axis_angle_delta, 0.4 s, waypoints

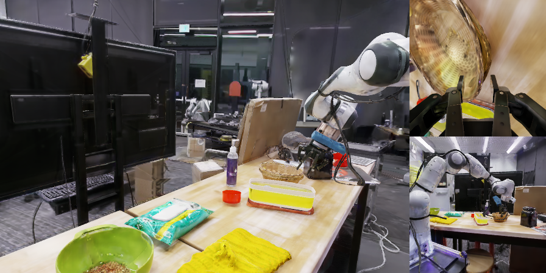R 585 -368 92, 32 27 -91, -73 -54 -42, 38. Camera -21 611 420, 80 -58 -18, -58 -81 3

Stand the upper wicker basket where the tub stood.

position: 0.9 -0.5 -1.3; rotation: -0.85 -0.32 -0.41 1.1; gripper: 3.8
